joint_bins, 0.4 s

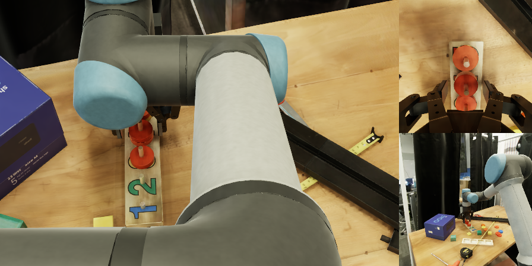R joints -201 -59 90 -120 -90 -5, 657 -111 43, 0 1 -100, -29 -96 -1, 52. Camera 146 -24 779, 53 -19 -83, -36 -93 -2

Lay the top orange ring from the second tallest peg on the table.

128 128 129 126 128 128 34
